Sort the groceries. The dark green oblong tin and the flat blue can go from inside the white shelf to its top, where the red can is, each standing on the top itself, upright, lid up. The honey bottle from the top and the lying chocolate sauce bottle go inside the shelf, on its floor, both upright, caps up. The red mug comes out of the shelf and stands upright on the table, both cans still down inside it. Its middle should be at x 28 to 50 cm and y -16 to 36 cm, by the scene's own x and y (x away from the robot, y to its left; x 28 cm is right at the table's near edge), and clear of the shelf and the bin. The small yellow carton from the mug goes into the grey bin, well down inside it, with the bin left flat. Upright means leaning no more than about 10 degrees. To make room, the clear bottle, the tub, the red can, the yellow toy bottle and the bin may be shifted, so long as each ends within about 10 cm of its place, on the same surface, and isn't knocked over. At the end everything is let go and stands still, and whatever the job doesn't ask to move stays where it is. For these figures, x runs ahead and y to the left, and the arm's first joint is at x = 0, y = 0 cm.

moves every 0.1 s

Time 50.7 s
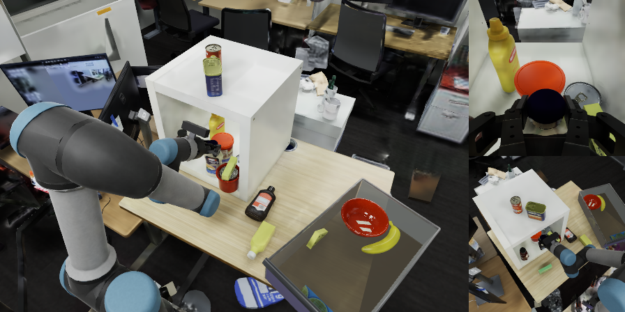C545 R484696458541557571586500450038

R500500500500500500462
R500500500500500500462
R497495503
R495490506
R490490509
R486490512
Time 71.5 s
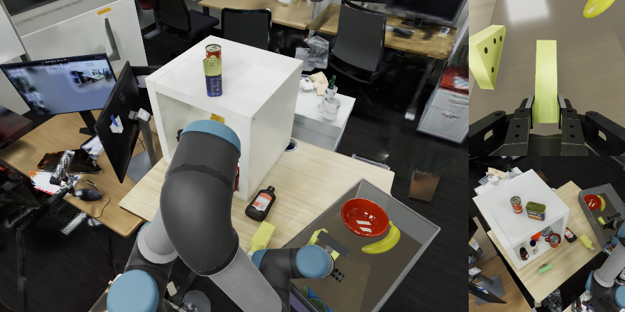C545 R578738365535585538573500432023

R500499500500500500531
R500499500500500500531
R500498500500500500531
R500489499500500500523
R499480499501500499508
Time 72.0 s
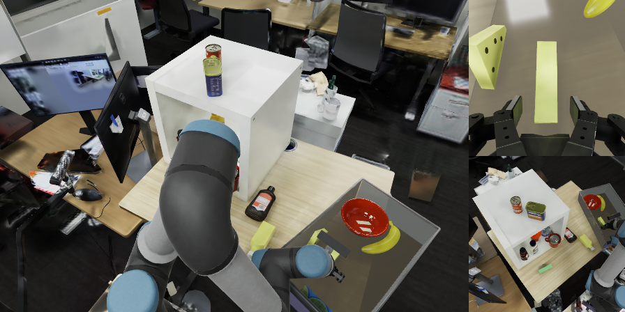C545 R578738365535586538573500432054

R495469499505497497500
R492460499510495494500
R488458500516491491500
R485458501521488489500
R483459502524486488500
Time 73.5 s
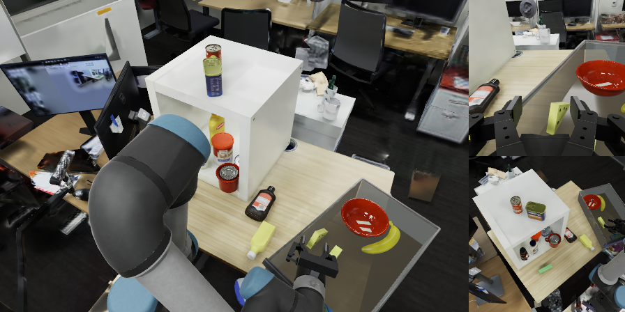C545 R563706367527530592595507470054

R490474499516493491500
R488471501517494490500
R490475501513496492500
R486470503516496491500
R482467509515504491500
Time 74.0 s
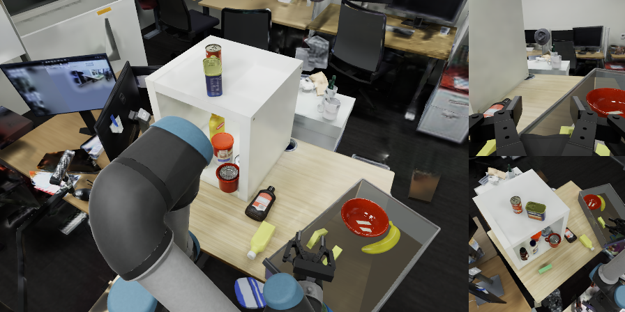C545 R559698368522512597597504477054

R478462515514512491500
R477463521510521493500
R477465524506527495500
R477470525502531498500
R477473526500533499500
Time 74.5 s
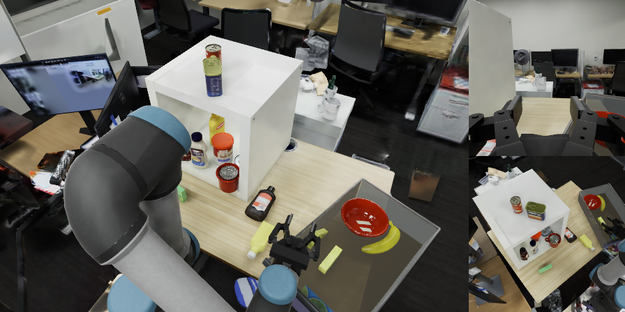C545 R552687375542500591591501458054

R476474527500534500500
R476475527500534500500
R475475526500534500500
R475475526500534499500
R474475525500534499500
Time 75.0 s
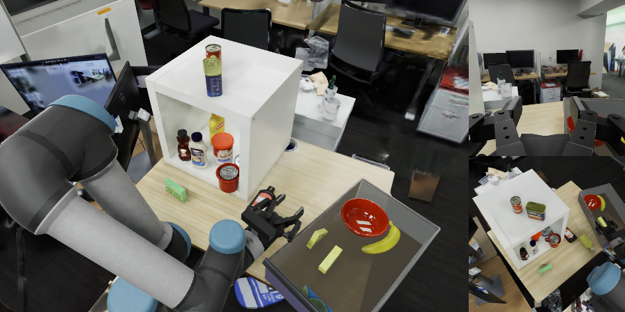C545 R545679383571500571571500429054

R473475525500534500500
R473474525500534500500
R472474524500534500500
R472472525500535500500
R471471526500536500500
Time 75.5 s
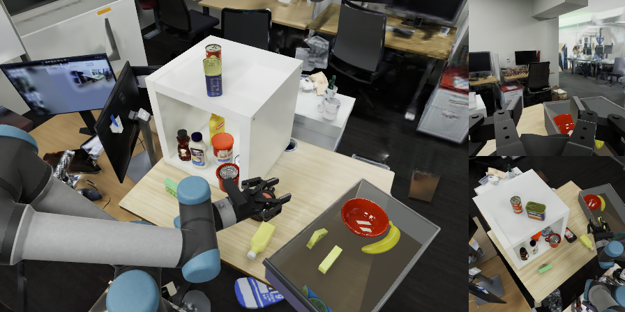C545 R539672390590500544544500410054

R471472526500535500500
R470473527500535500500
R475479522500528500500
R479485517500520500500
R485490511500513500500
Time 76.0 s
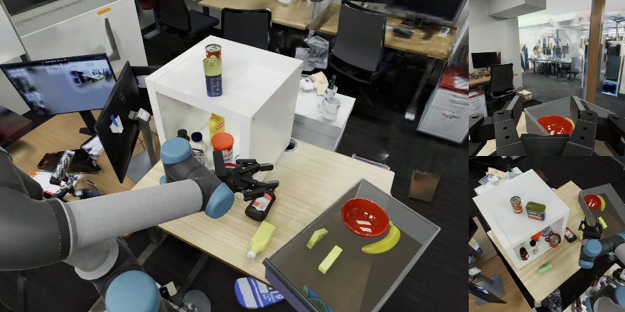C545 R532666396599500517517500401054

R491495506500507500500
R496497503500504500500
R498499501
hold
hold
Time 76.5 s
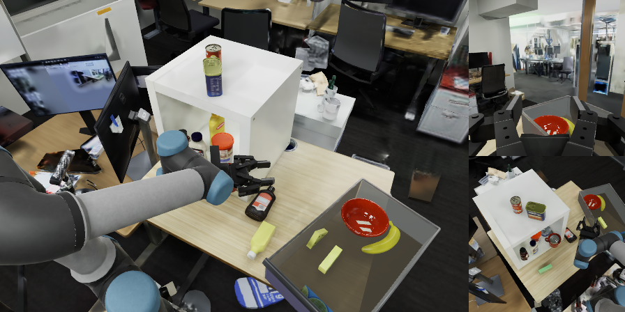C545 R530665397599500512512500401054

R494510511500497501500
R475537535499488506500
R446573564497478511500
R449569559497479511500
R420595572495472515500
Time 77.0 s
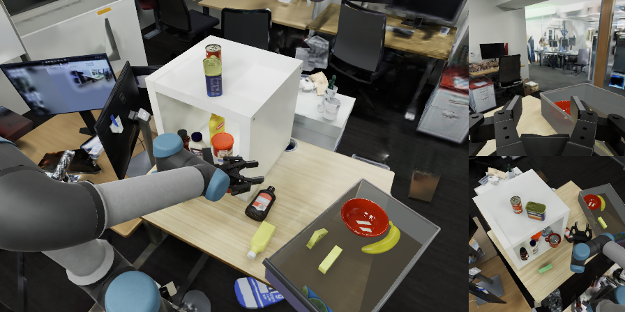C545 R521677409597507525525500403054

R435575553496478512500
R412592556494474515500
R431571539496480511500
R419579536494478512500
R427568526495481511500
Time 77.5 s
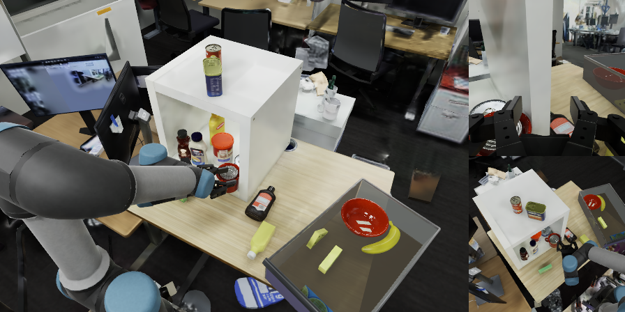C545 R499701424586521546547500412054

R444552517496486508500
R463534509497490506500
R479520504498495503500
R490510501499497502500
R495506500
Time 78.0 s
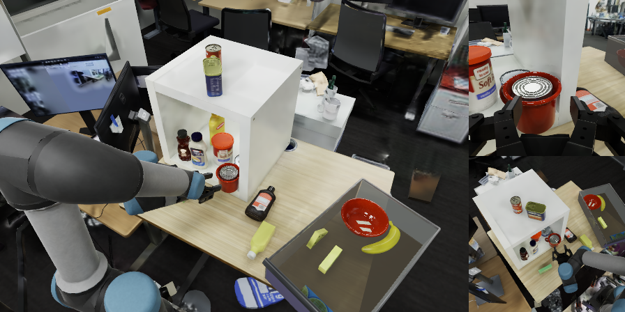C545 R488710427580527553555500417054

R498503499
R499502499
hold
hold
hold
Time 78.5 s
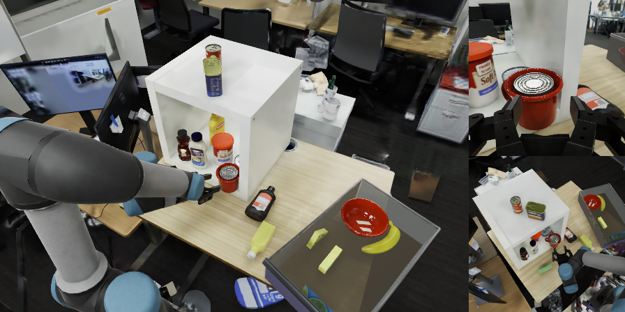C545 R487712427579528554556500417054

hold
hold
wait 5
R500505504500500500531
R500510507500500500531
R501515510500499500531
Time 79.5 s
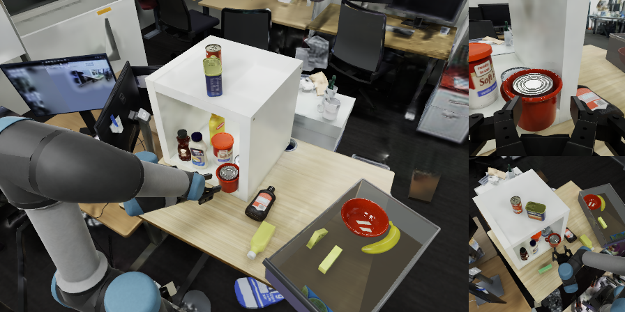C545 R487712428580528554556500417061

R500518513500499500531
R500520514500499500516
R500518513
R501518513
R501518513
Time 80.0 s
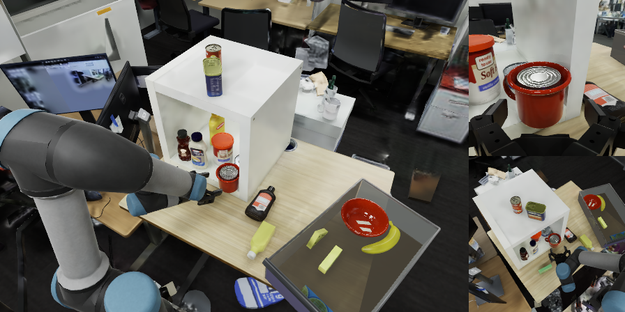C545 R488717431579527554556500417085

R504517513
R507516514
R510513514
R513511513
R514509512
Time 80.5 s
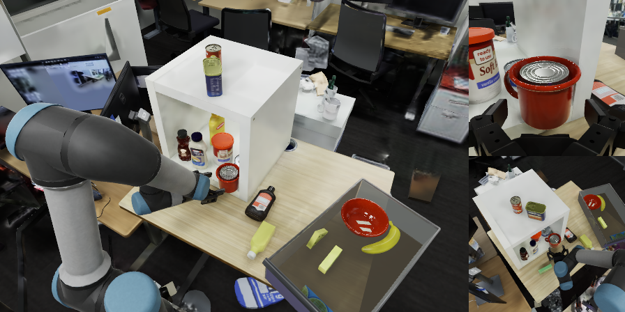C545 R490721435579527554556500417085

R514508511
R514507510
R513506510
R512506509
R511505508
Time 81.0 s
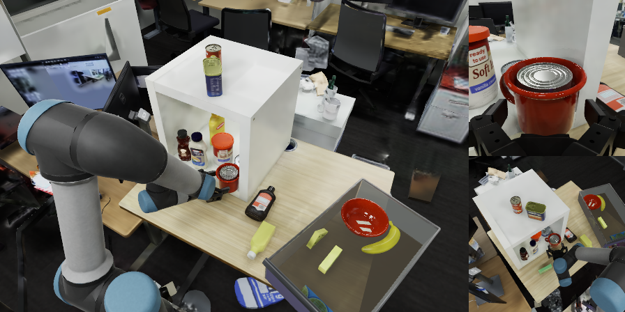C545 R494722438579527554556500417085

R509505507
R508505506
R507504506
R507504505
R506504505
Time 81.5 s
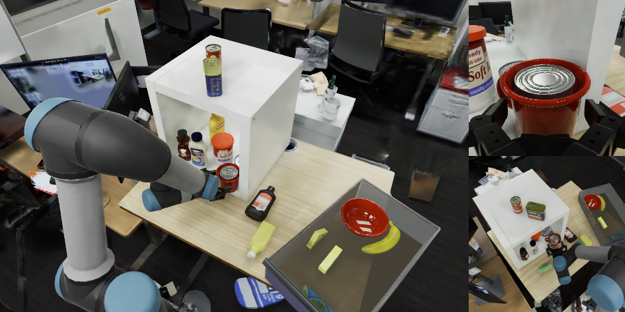C545 R496723440579527554556500417085

R506504504
R505504504
R504504503
R503503503
R503503503
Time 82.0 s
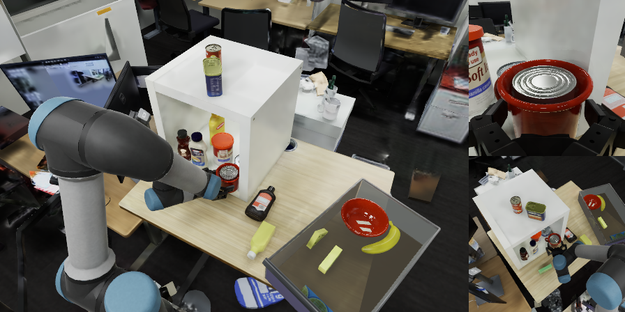C545 R498723441579527554556500417085

R503503503
R503503503
R503504503
R503504503
R503504503
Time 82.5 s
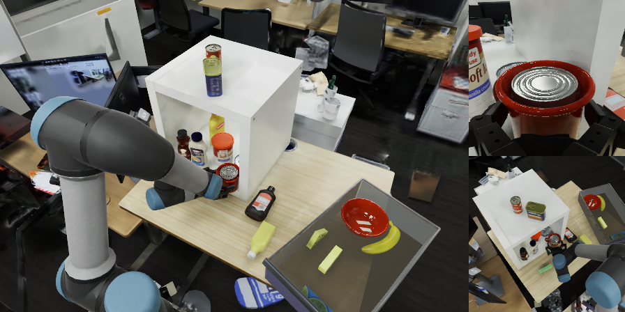C545 R499723442579527554556500417085

R503504503
R503503503
R503503503
R503503502
R502503502
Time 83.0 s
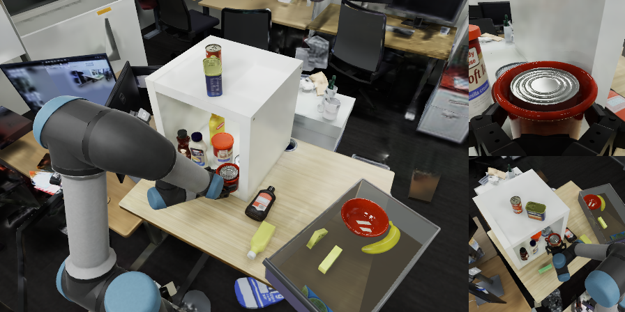C545 R500724442579527554556500417085

R502503501
R501503501
R500503501
R500503501
R500503501
R500502500
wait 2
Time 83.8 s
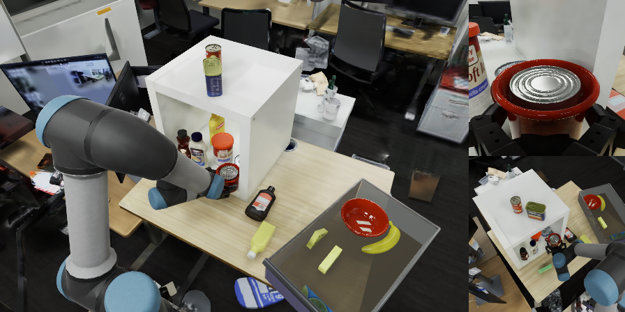C545 R500724443579527555557500418085

hold
hold
R500499500500499500460
R500499500500499500460
R500499500500499500460
R500499499
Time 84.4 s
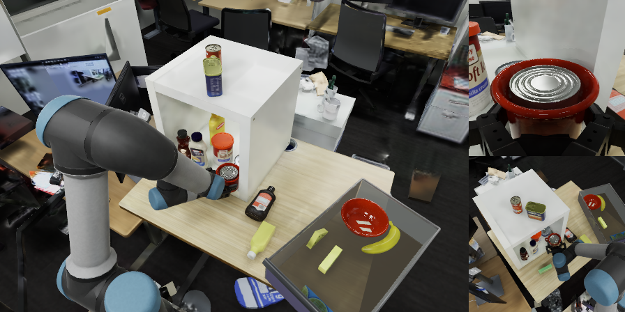C545 R500724443579528555557500418077

R499499499500500500460
R499499500500500500460
R500499500500500500460
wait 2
R497496500
R495493499500501500490
R494493493
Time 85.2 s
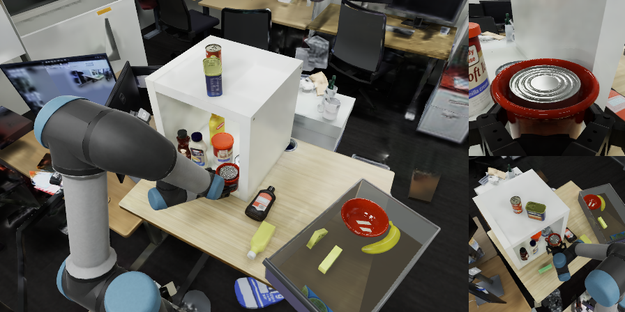C545 R500724442579528555557500418077

R494494487500502500490
R494495482
R494497479500503500490
R494498477
R495499479
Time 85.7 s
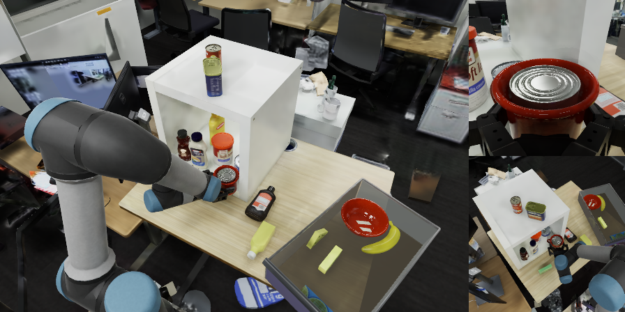C545 R498722437580528553555500417077

R496500478500502500490
R498501478500502500490
R499502477500503500490
R500503477
R502504477
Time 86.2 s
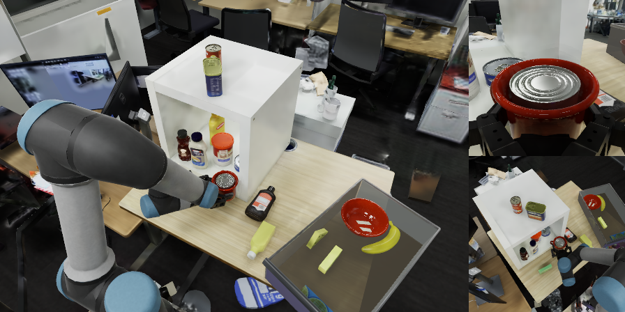C545 R497723430581528551554500416077

R503505477500503500490
R505506477
R505507477
R506507477500503500490
R506507477
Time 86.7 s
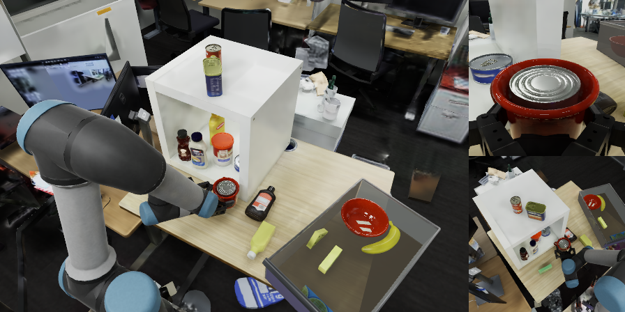C545 R499724423582528549551500414077

R506507476
R505506479501502500490
R505506479
R505506479500502500490
R505507479500503500490
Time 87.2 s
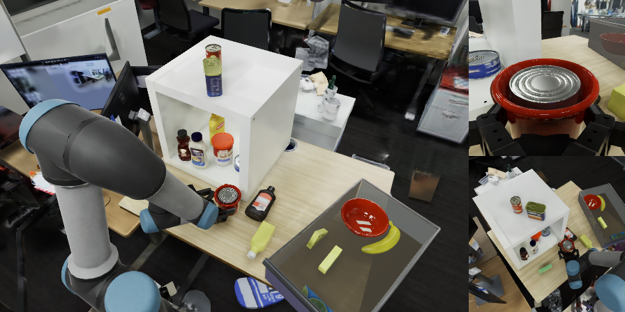C545 R500726417583528548550500413077

R506507478
R506507478
R506507479500502500490
R505506480
R505506481500502500490
